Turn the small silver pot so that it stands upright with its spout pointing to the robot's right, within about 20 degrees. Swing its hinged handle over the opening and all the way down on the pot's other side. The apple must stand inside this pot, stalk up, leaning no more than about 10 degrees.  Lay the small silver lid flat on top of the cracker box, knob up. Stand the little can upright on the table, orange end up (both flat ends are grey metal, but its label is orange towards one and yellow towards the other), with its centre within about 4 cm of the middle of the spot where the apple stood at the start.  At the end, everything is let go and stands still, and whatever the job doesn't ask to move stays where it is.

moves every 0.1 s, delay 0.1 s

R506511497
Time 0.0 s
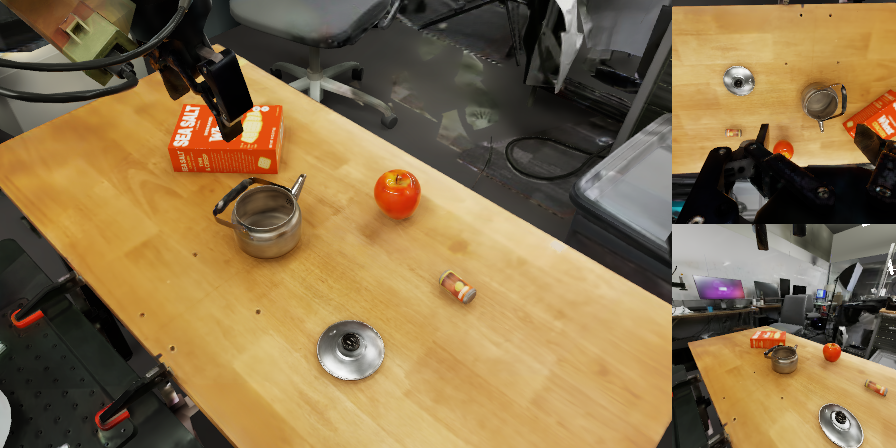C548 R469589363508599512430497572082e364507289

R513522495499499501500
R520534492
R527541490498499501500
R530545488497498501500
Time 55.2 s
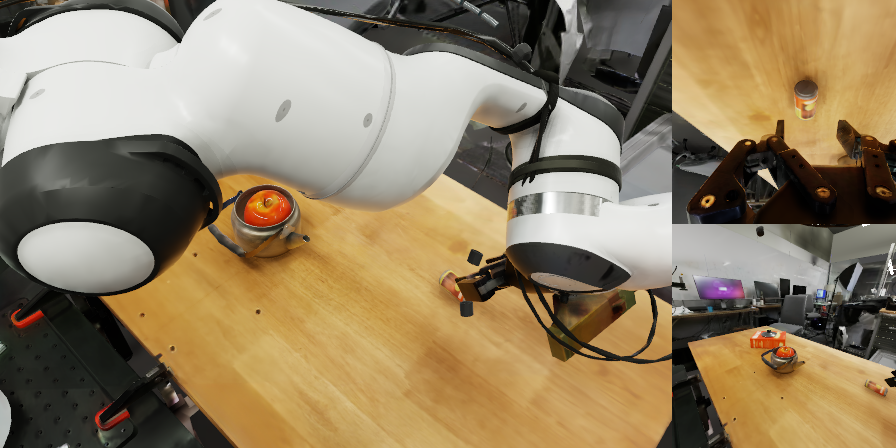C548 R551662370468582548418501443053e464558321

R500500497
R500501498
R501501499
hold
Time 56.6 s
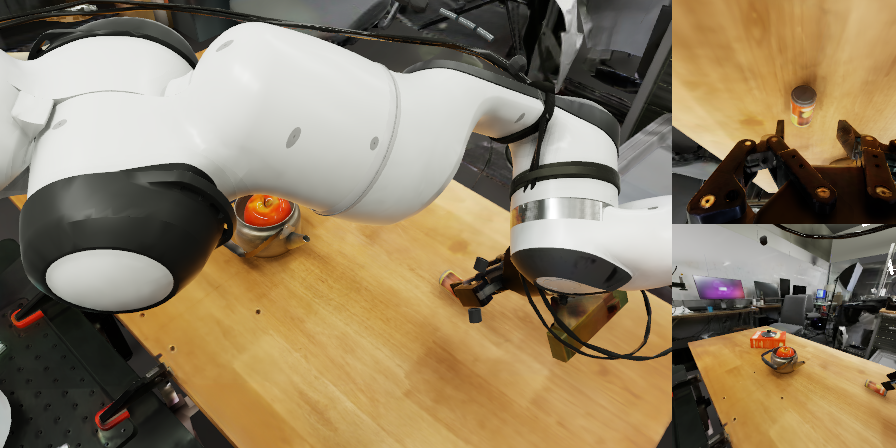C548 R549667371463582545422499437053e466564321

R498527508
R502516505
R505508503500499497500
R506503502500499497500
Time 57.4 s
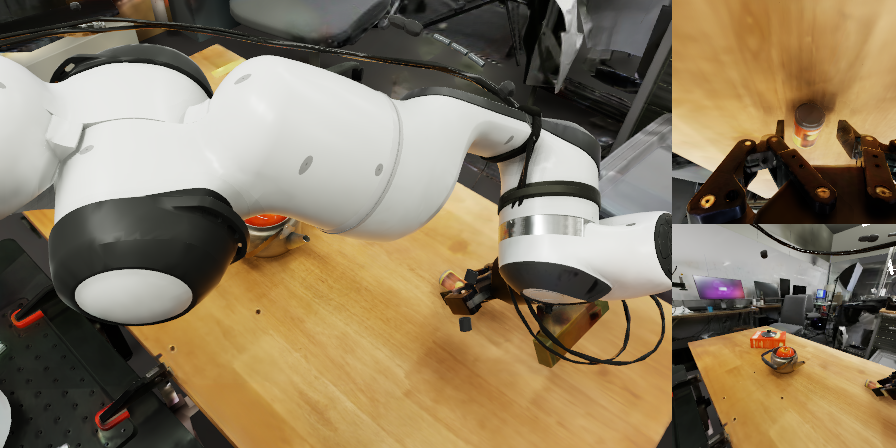C548 R547674373461581544423498436053e467569323

R503503501500499498460
R502503500500500498460
R502502499500500499460
R500500498500500500466
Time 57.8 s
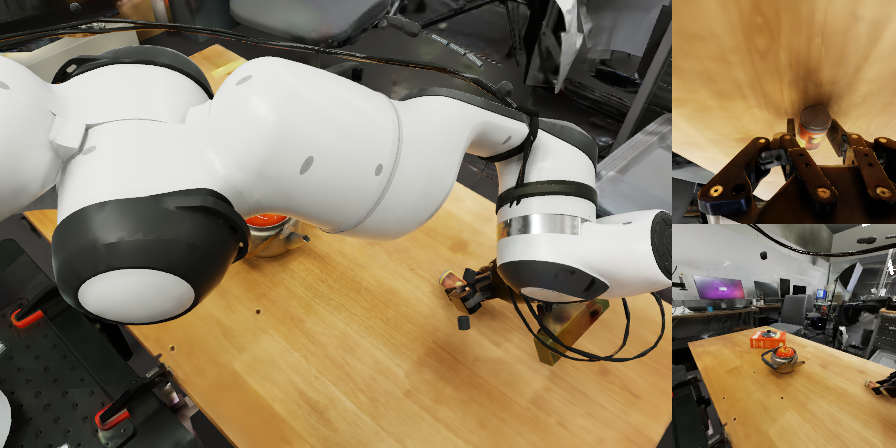C548 R548675374463582544424500436031e467570323

R499500498500500500473
R499500498500500500474
R499500498500500500474
R499500498500500500474
R499500498
R499500498
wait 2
R498490499
R498480500
R496476504497501498490
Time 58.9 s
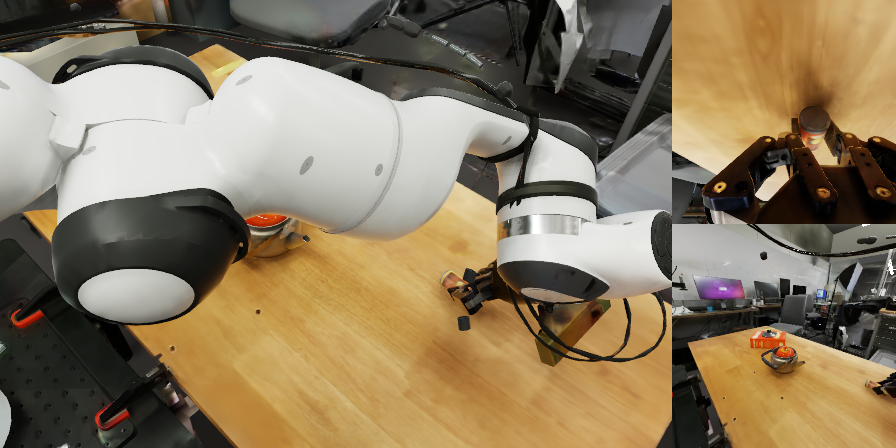C548 R548675374463582544424500435026e467569324

R493473510494501496490
R488476516488501492490
R483481521482501489490
R478485524478502487490
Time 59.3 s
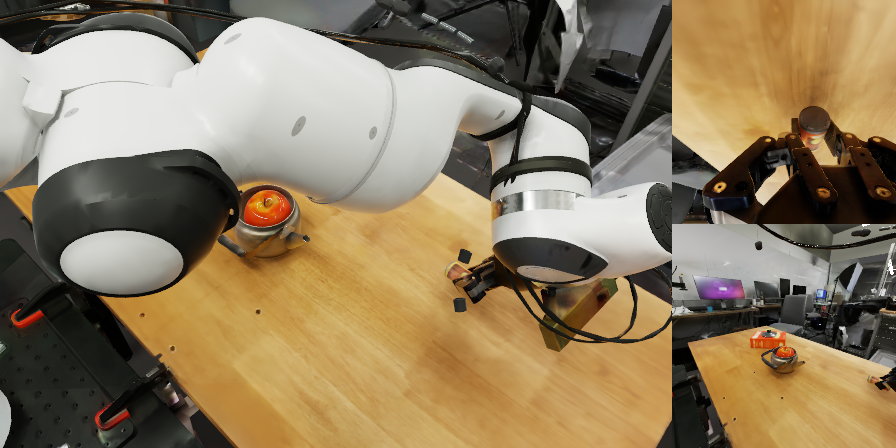C548 R550671375469586540424502435026e465562326

R474487526477502486490
R473488524477503485490
R474489522477503485490
R475489520477504485490
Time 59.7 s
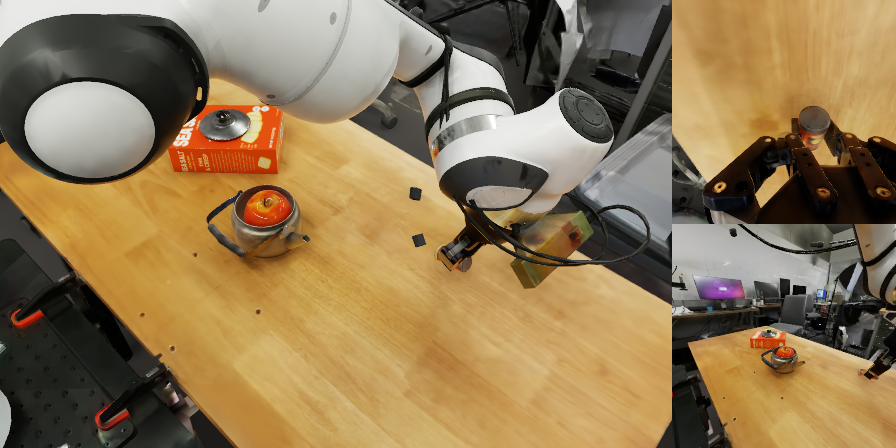C548 R546669384484597520424501435026e457550337

R476489520478504484490
R478490521478504484490
R479490522479504483490
R480491523479504483490
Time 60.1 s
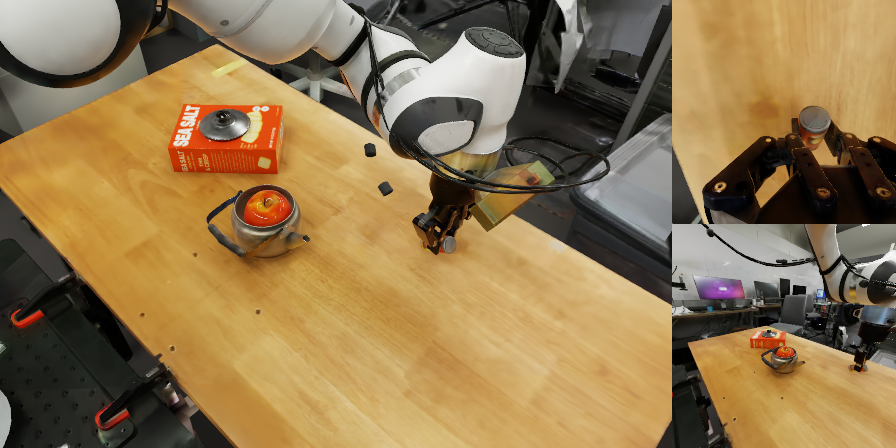C548 R542668390500600497424498435026e448543350

R481491524479505482490
R482492525480505482490
R484493526480504482490
R486495527480504482490
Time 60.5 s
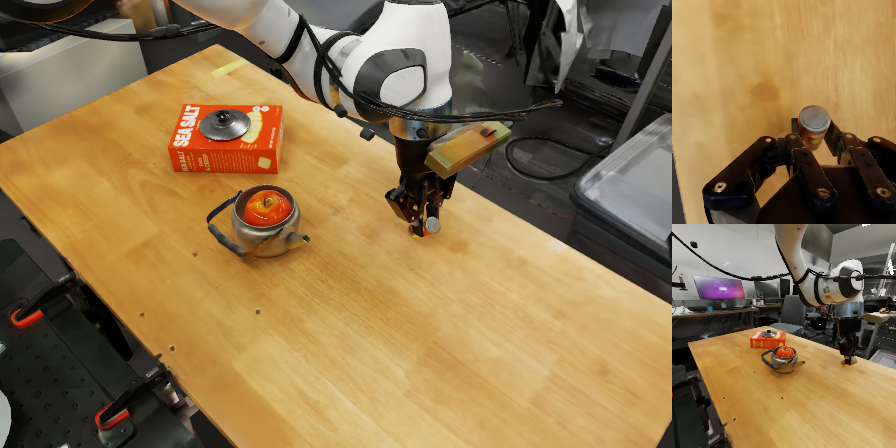C548 R537666397517596476423497436026e438542362

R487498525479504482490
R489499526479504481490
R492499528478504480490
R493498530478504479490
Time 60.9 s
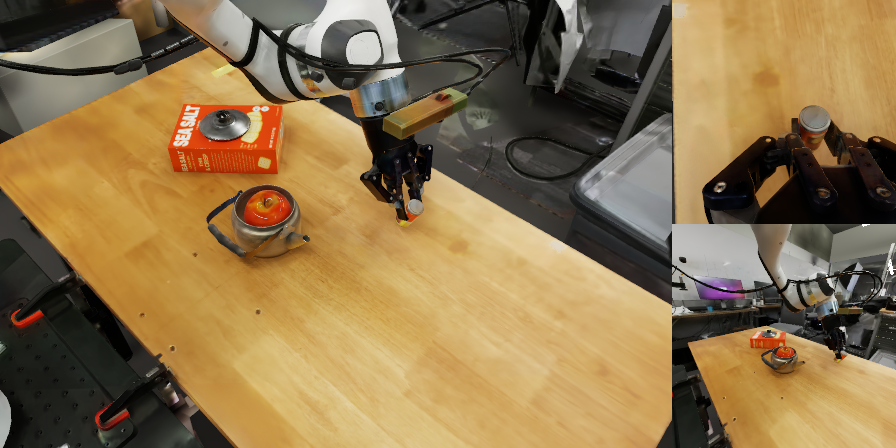C548 R531664403531585458422497437026e429546373

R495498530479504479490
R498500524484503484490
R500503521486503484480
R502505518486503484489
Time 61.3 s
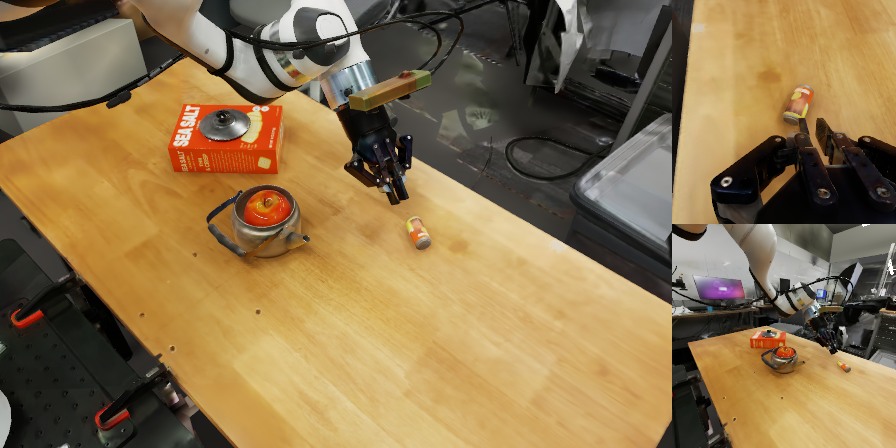C548 R528664410542570442422496438007e422555382

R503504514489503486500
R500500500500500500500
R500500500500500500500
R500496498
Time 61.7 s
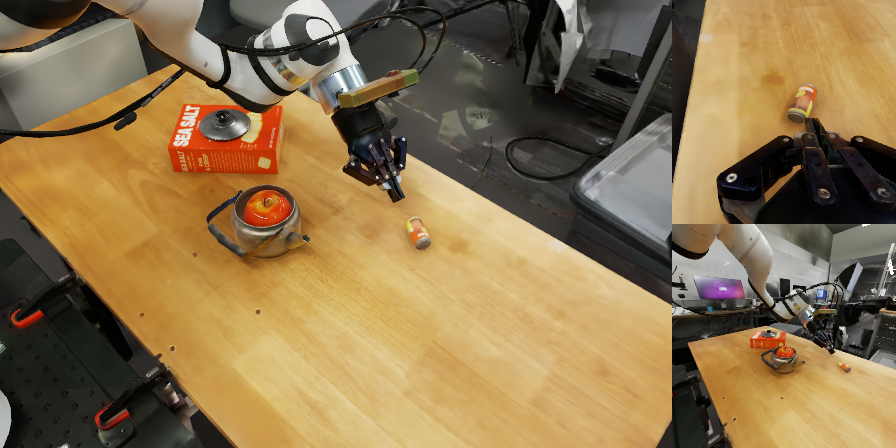C548 R528665412547562437421496438000e420563385

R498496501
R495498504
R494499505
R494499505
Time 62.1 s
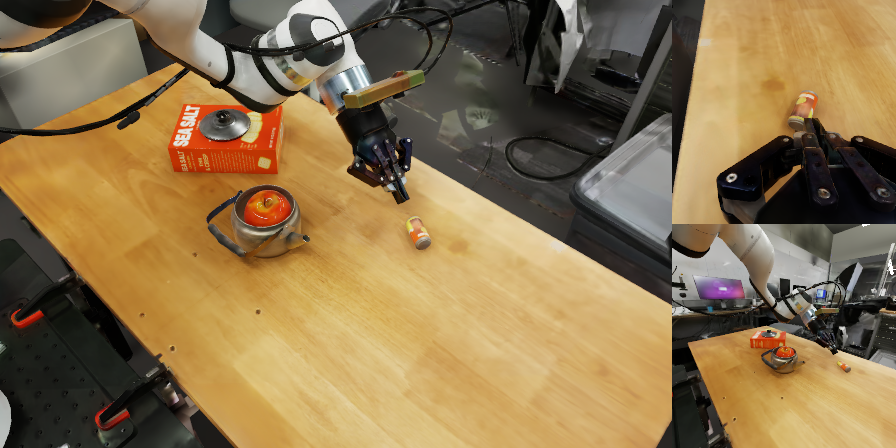C548 R529664410546562436421496439000e421562384

R495500502507501503514
R496500499514503506500
R499500494520505510506
R500500490524507512500
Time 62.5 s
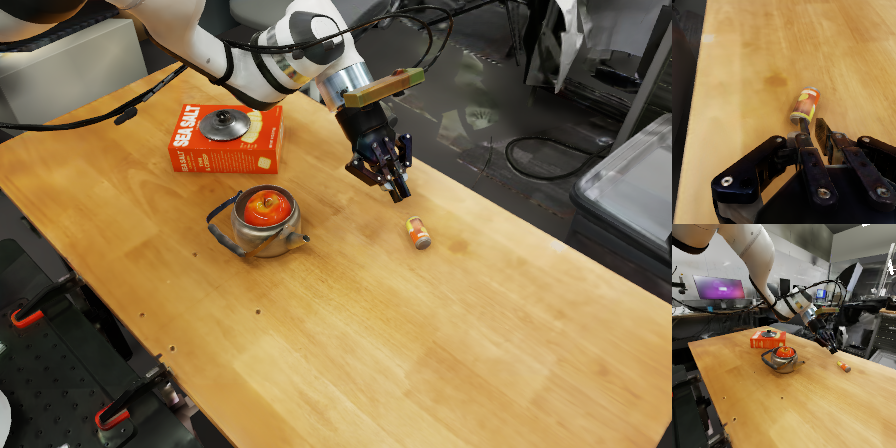C548 R529664411545566440421498438012e422559383

R499500488526508514500
R497500489527508514504
R494501491527507514510
R493501492527507514509
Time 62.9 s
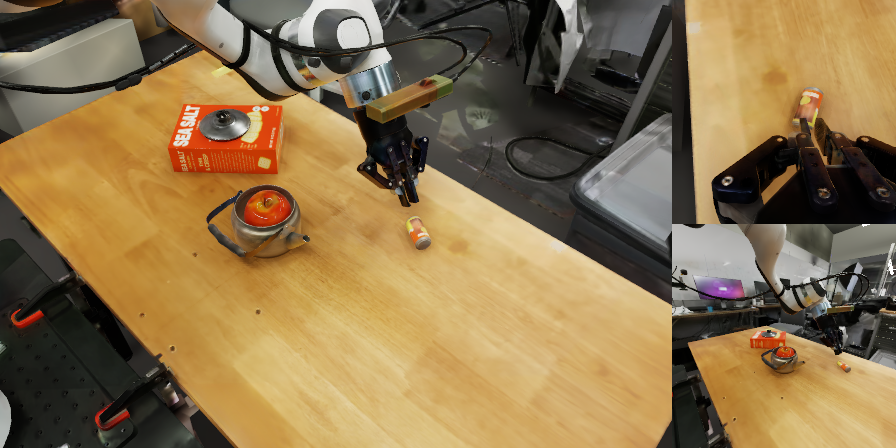C548 R532664408534583455418503444012e428549375

R493501492526507514508
R494500492526507514500
R496499492526506513508
R498499492526506513500
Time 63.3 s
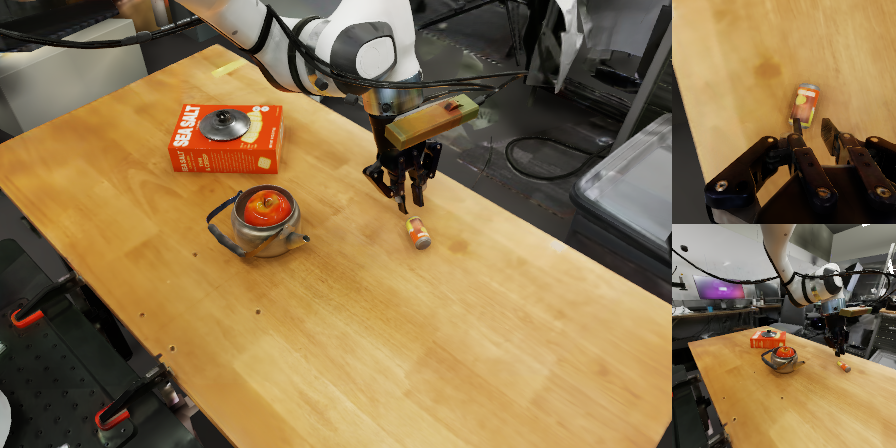C548 R532664406521595475414506450023e434541365

R498499492526506513508
R499499492526507512500
R500499493526507512508
R501499493526507512500
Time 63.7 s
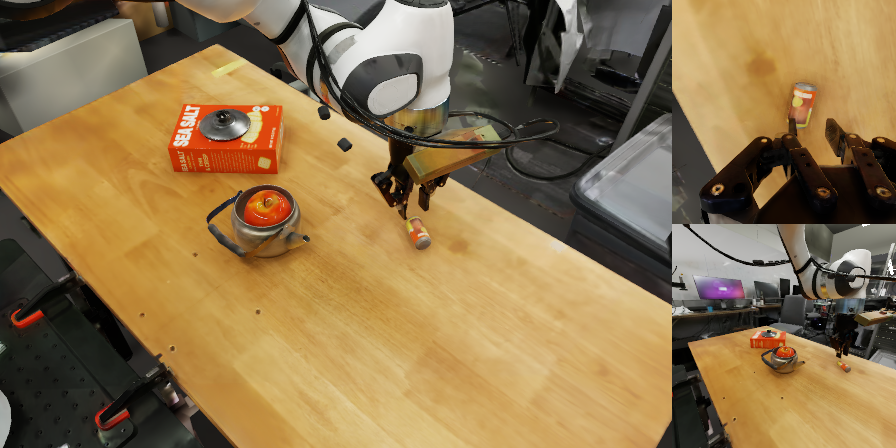C548 R533664403508600499410506457031e441536353

R502499493526506512508
R503498492525507511505
R504498492525507511508
R503498493525507511505
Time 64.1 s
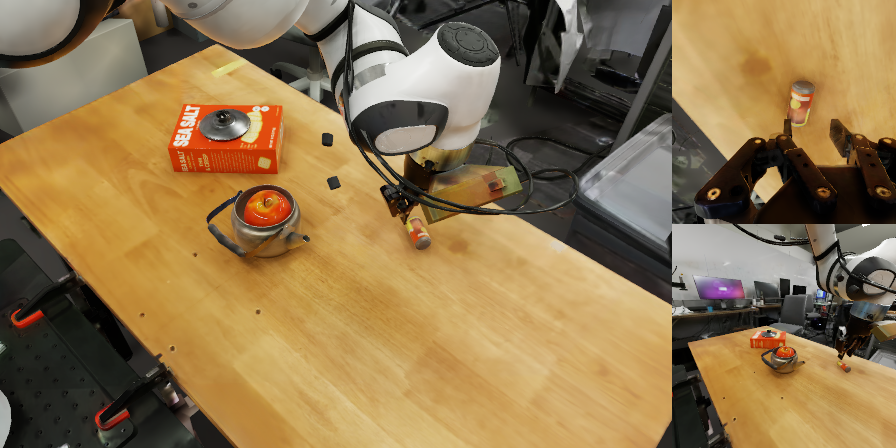C548 R533663400497597523407506463040e447535342

R503499494525506512508
R503500494524506512505
R504503497519505510500
R505504498519505510505
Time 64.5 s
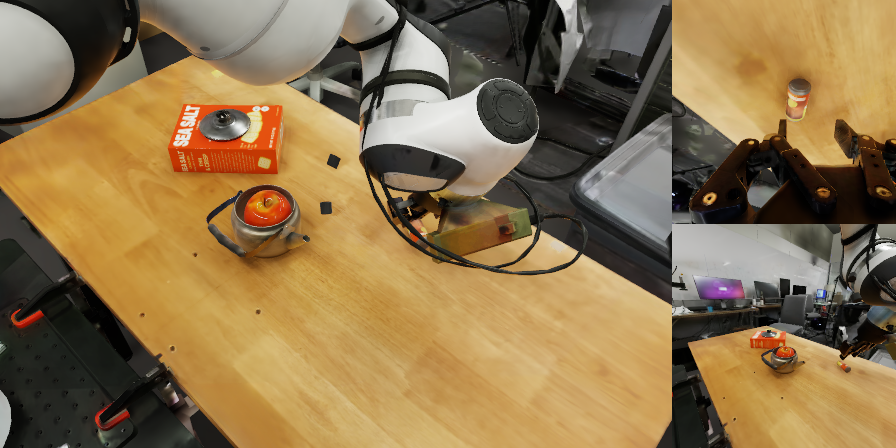C548 R534661397489589544405504470049e451535331

R507503500520505510505
R508503502519505509500
R511503502514504506500
R511503503510503504500
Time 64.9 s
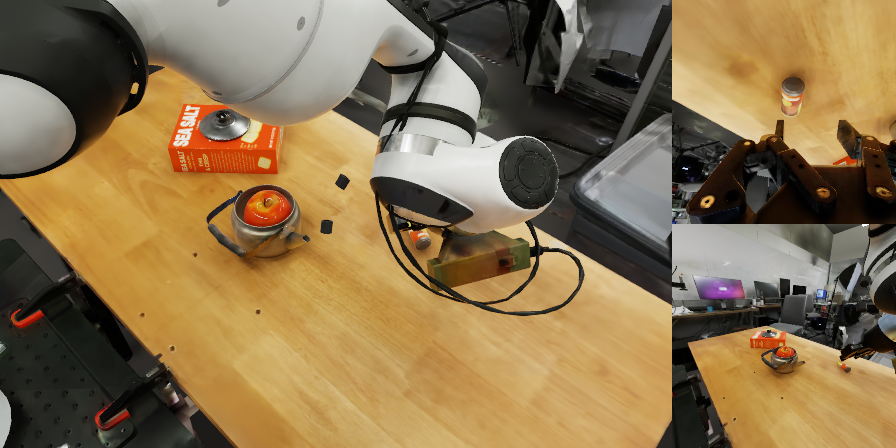C548 R533661395485581557404500473054e454537324

R509502507507502502500
R508502508505502502500
R508502507505502502500
R509503504504502502500
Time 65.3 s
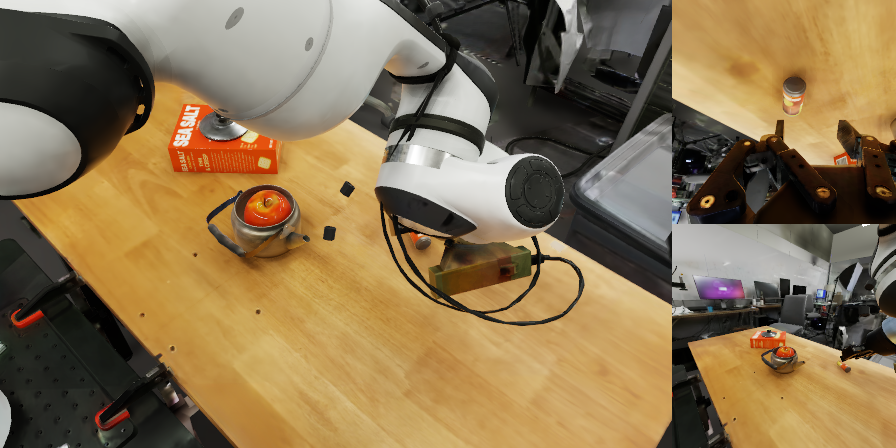C548 R533661396484578560403500474054e455539323

R508503502504501501500
R506504500
R503503499
hold
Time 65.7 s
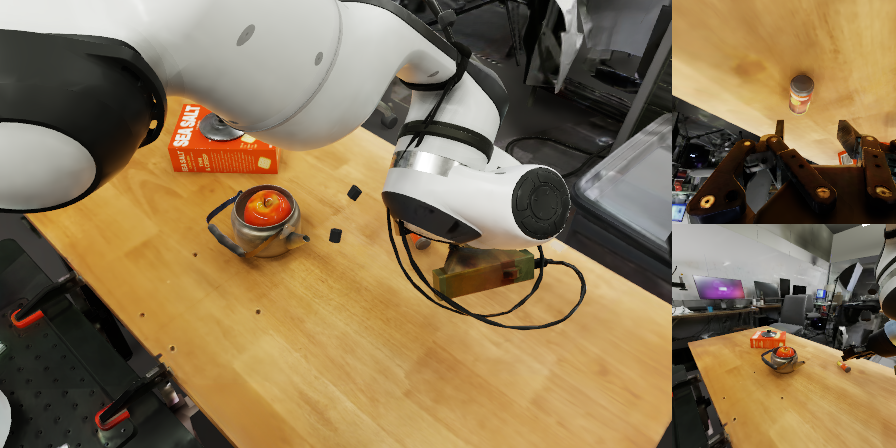C548 R535662397484576563403500475054e457541322

hold
R499498501
R499498500
R498498500
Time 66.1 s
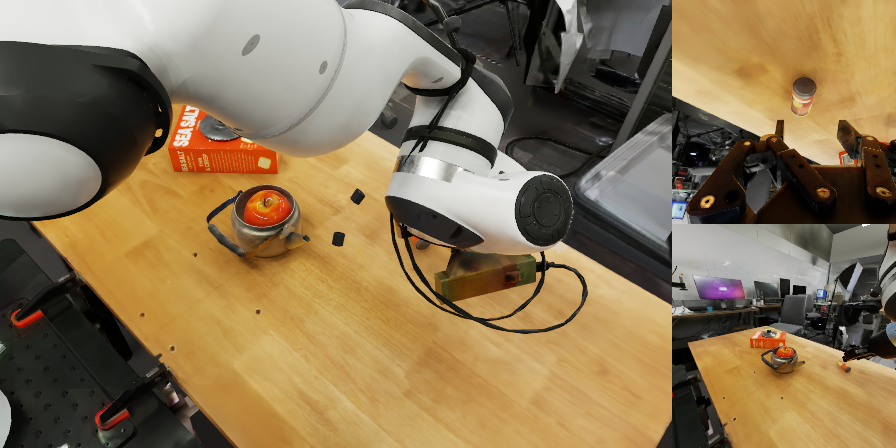C548 R536662397484575564403500475054e457542322

R498498500
R498499500
R498499500
R498499500
R498499499
R498499499
R499499499
R499499498
R498499498
R498500498
R498500498
R499500498
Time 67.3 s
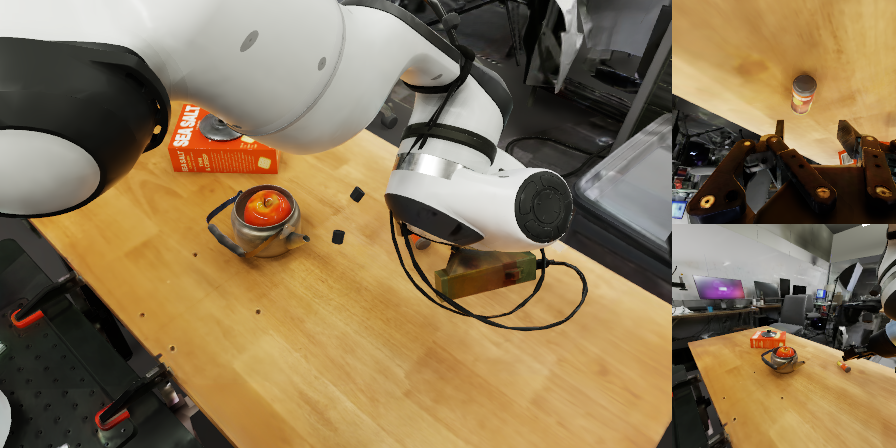C548 R536662397484576563403500475054e457541322

R500501499
R500501499
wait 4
R500512504
R499523509499499500500
R498532514
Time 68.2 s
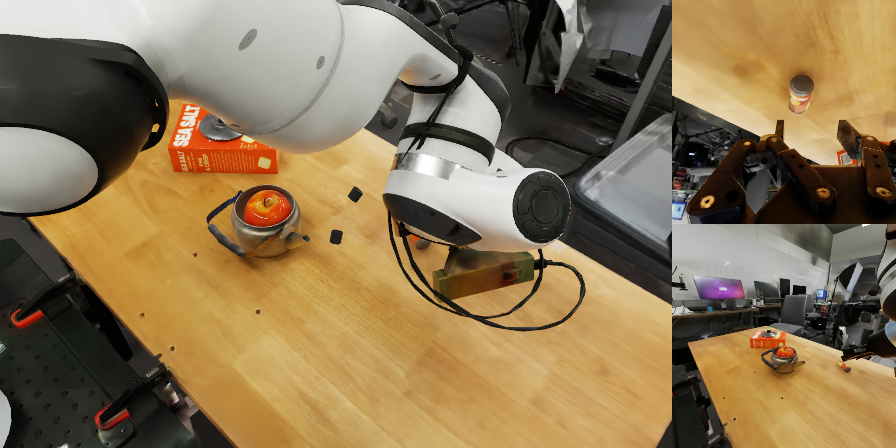C548 R535662397483576563403500475054e457542322

R499539518500497500500
R502538517
R506533515
R509524510
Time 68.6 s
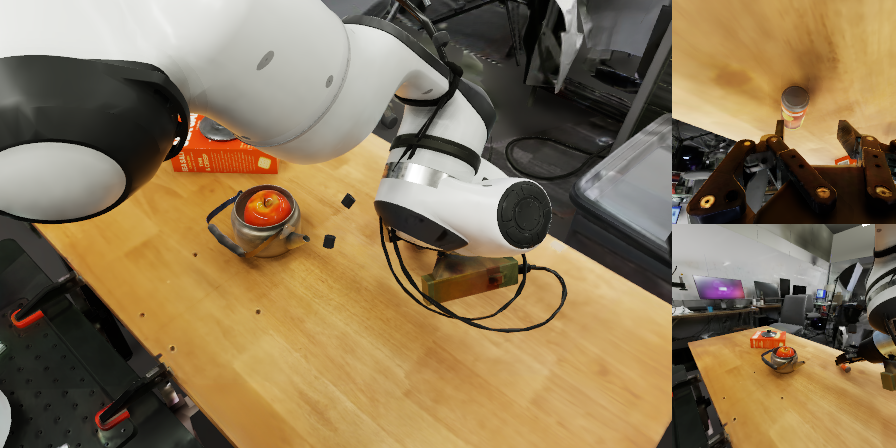C548 R531670400481576562404498473054e459545324

R511516507
R511510505
R510508505
R509508505
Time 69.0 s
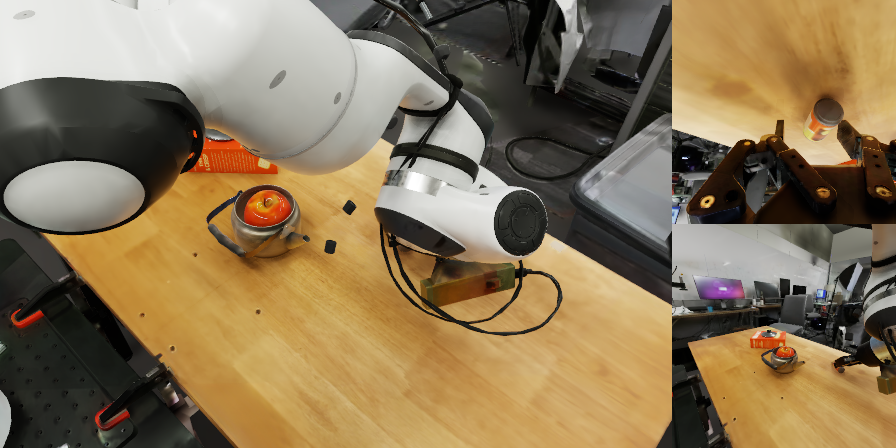C548 R532673401481576563404498473054e460548325

R508508505
R507508504500499499460
R505507503500499499460
R503504502500499499460
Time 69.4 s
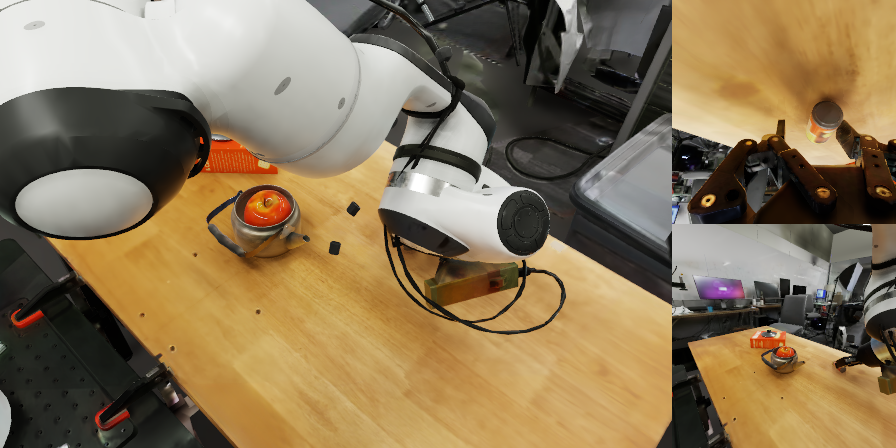C548 R533674402481576563404499472048e461550325

R502501501500500500460
R500499500500500500465
R499498499500500500473
R498498499499500500474
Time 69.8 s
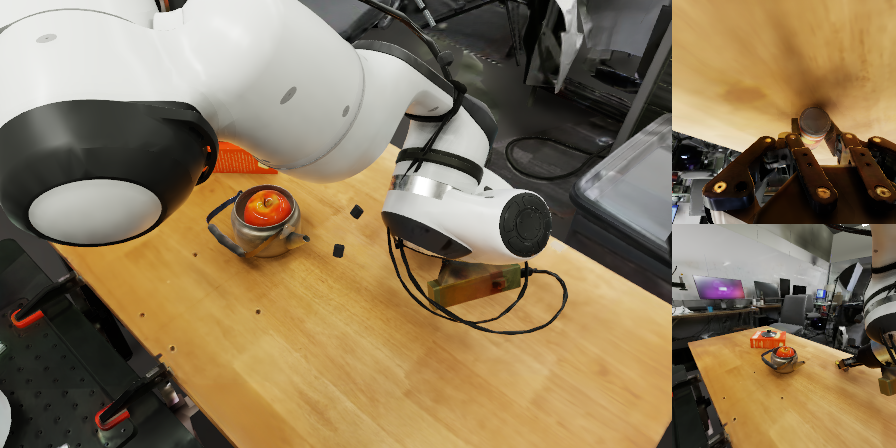C548 R534675403482576563404500472026e461551326

R498498499499500500474
R498498499500500500474
R498498499
R498498499
R498498499
R498498499
R498488500
R498479500
R496476502497500499490
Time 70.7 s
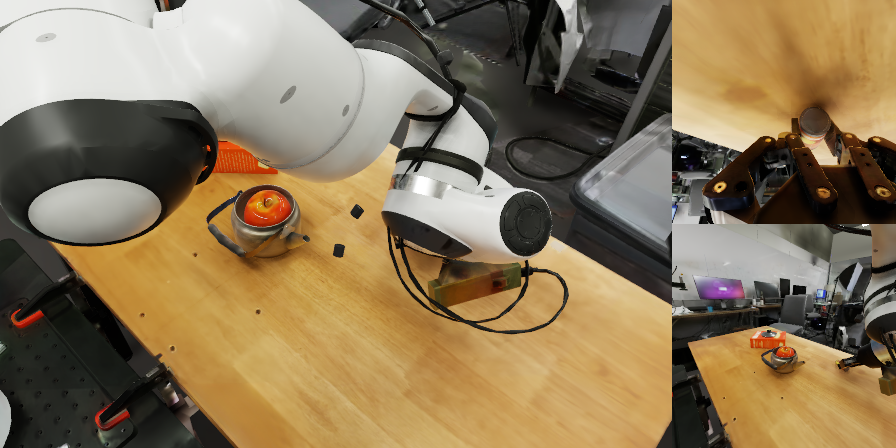C548 R535675403482576562404500472026e461551326

R493476504494500499490
R490481505486499496490
R490487504480499494490
R490492504475499492490
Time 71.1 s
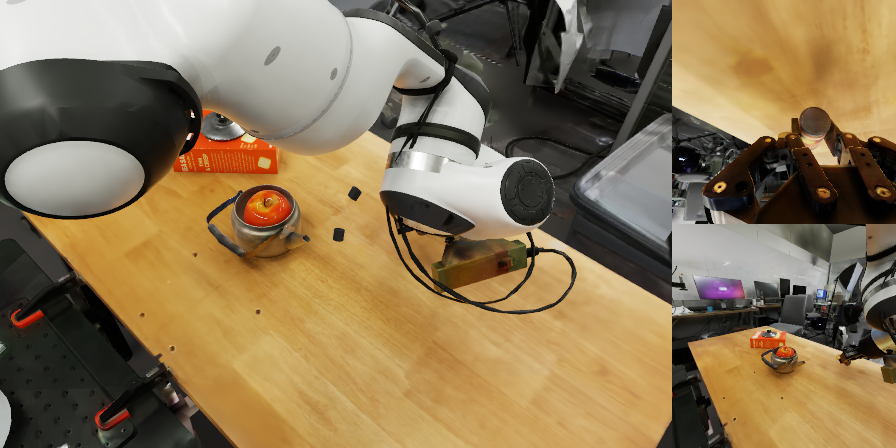C548 R535669404484580558405503470026e458546328

R490493504473499491490
R491495503473499490490
R492495502473500490490
R492496501474500490490
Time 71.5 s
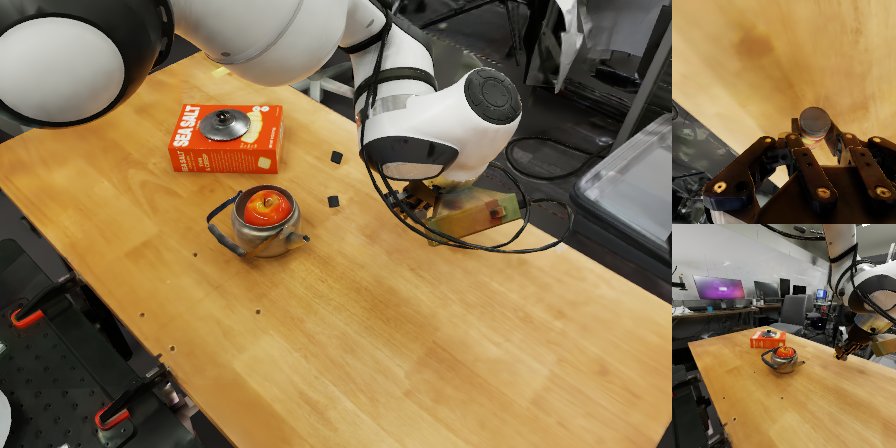C548 R533667407491593535406504465026e452541340

R493497500474500490490
R494498500474500489490
R495498501474500489490
R495498502474500489490
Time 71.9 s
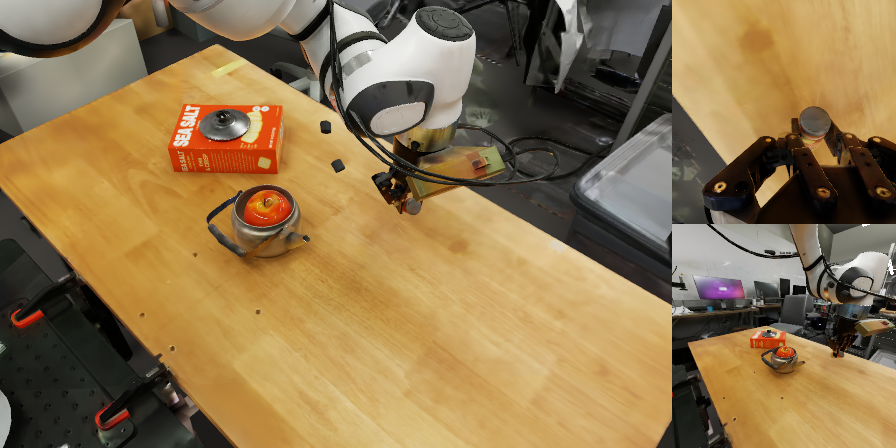C548 R531666409501600510408505461026e444538352

R496497503474500489490
R497497503474501490490
R500499504473501489490
R502502505473501489490
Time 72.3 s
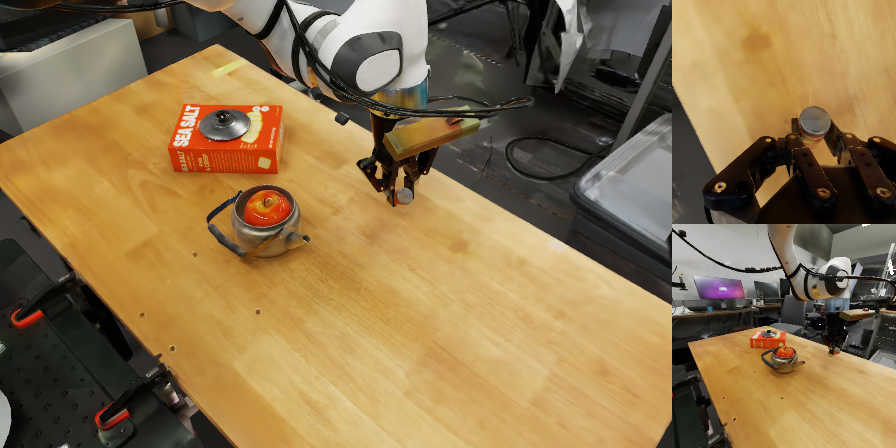C548 R528664411513598485410505456026e436539362

R504503506473500488490
R504504506473500488490
R505504507472500487490
R506504506472500486490
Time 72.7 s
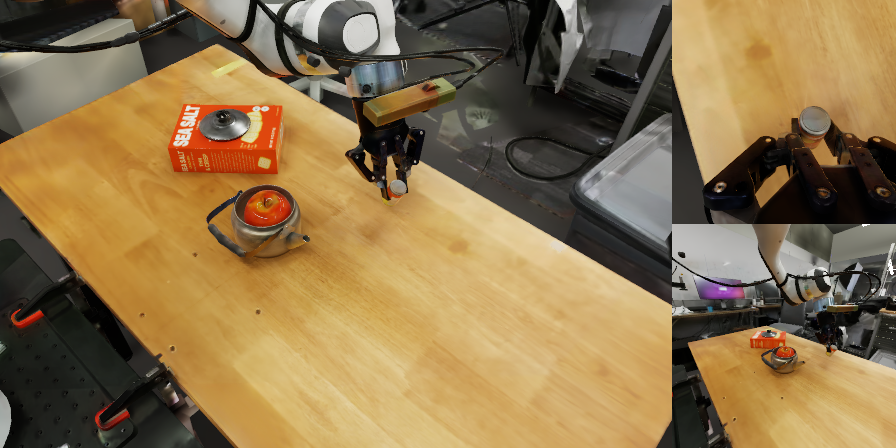C548 R526663413523590462412502453026e430545372

R507504507472500486490
R507506507475500486490
R507506506477499487490
R507510506484500490490
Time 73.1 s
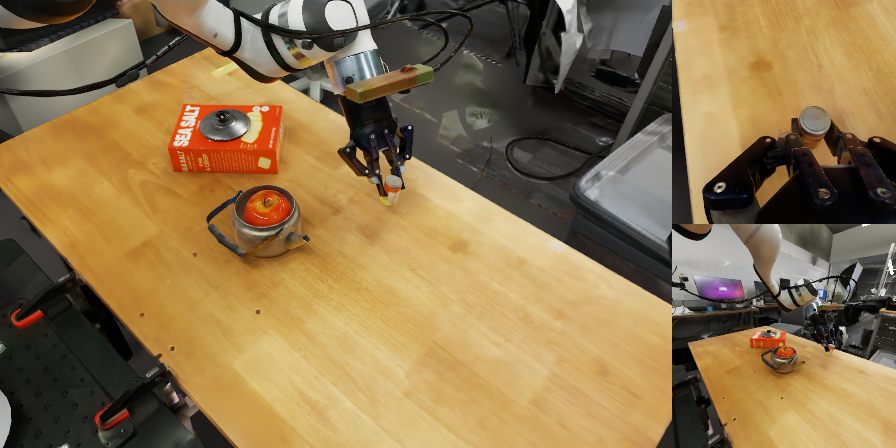C548 R525663414533575442413499450026e426557380

R507511505490501493490
R506511504495502495490
R506509502496502496490
R504506500497503496490
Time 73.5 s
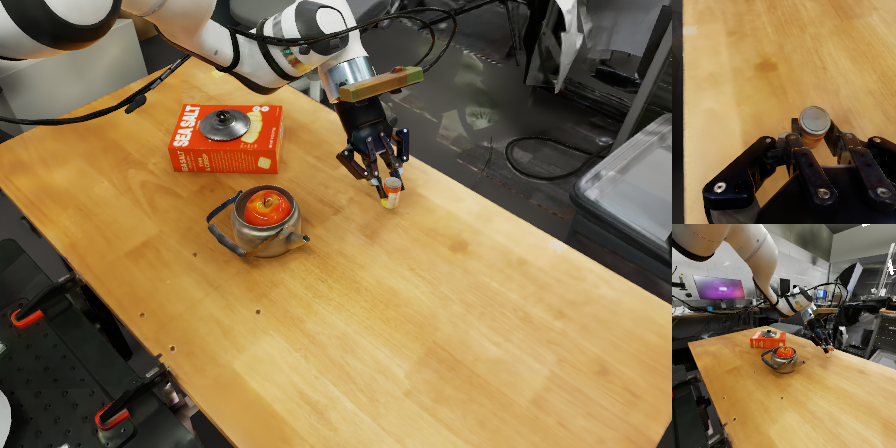C548 R525666416537567436414499448026e425566383

R502508499498503497490
R502510499498503497490
R501509498498503498490
R501507498498503498490
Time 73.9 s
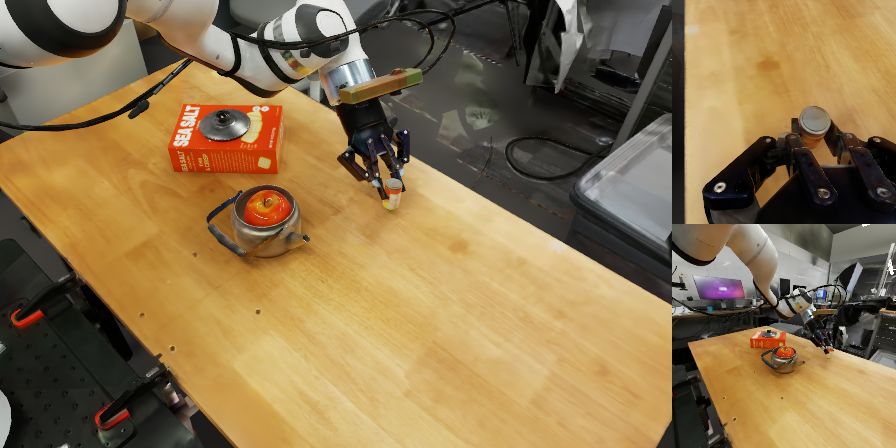C548 R526667417538566436414499448026e425568383

R501506498499503498490
R501504498499503498490
R500504498499503498490
R500504498499503498490
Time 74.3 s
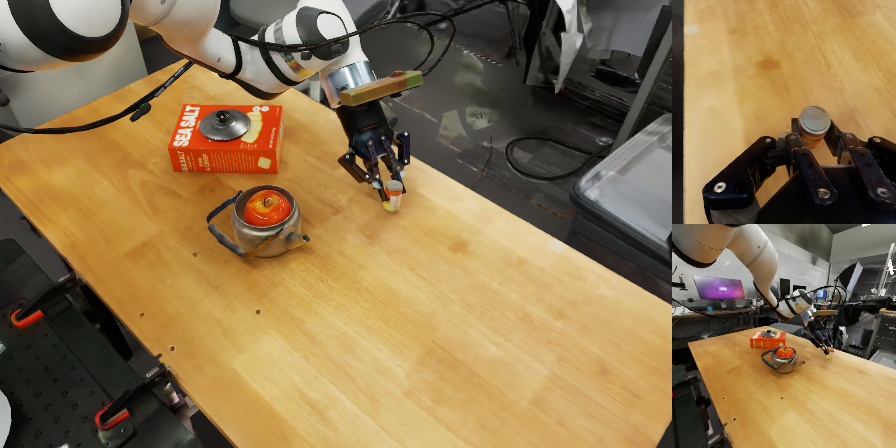C548 R526668416538566435414499449026e426570383

R500504499
R500502500
hold
hold
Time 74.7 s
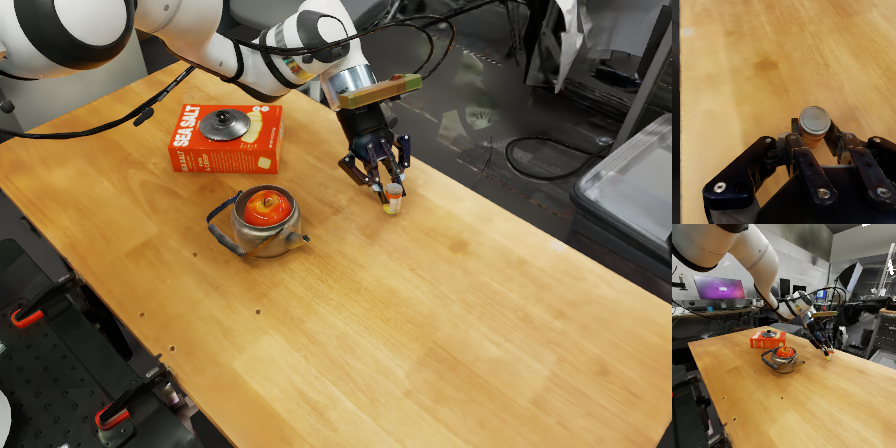C548 R526669416538565434413500451026e426572383

hold
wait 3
R497500502
R495499504
R495499504500499501528
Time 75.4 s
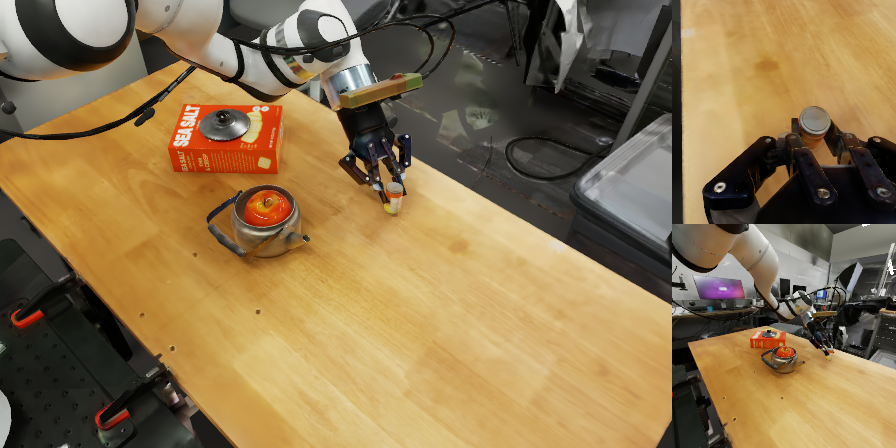C548 R526669416538565434413501451026e426572383

R495500503500499501528
R496500502500500501528
R496500502500500501521
R496500502500500501513
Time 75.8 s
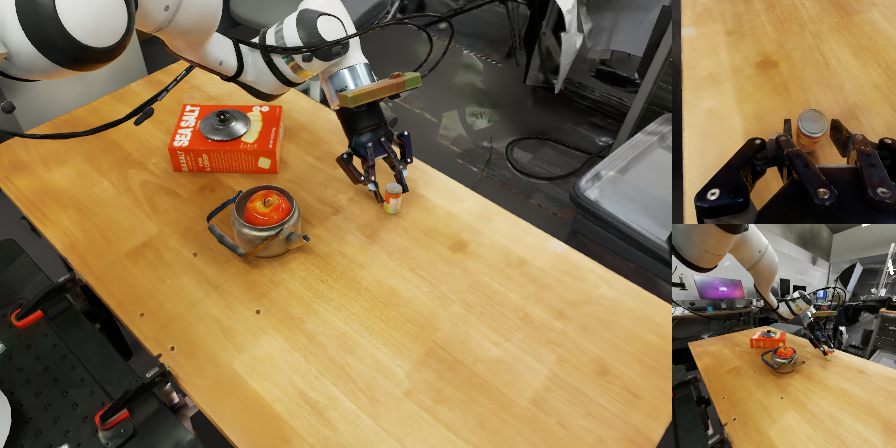C548 R526669417538565434413501451044e426572383

R497500502500500501505
R497500501
R498500501
hold
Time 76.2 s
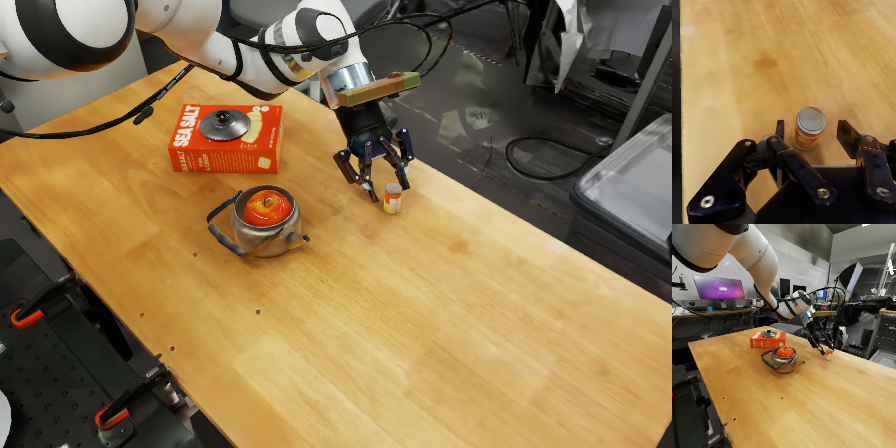C548 R525669417537565434413500451053e426572383

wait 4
R497488505
R494476510
R491459515
R488446518
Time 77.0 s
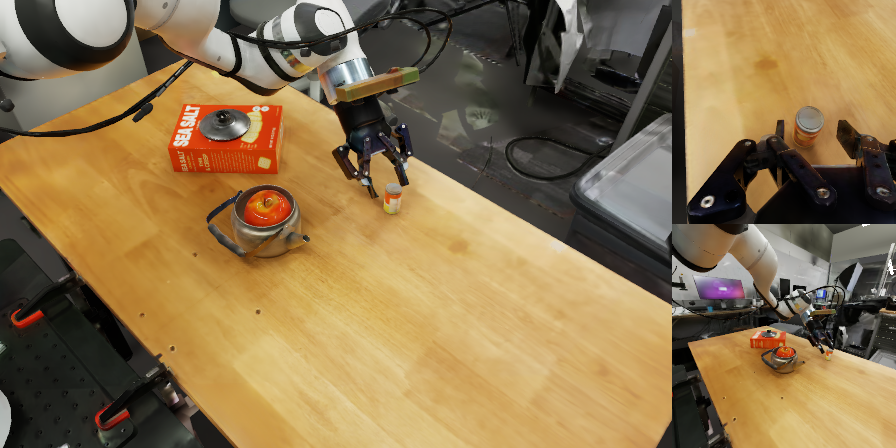C548 R525666419537565434413501451053e426571384

R489446515
R492451511
R496469504
R499484499
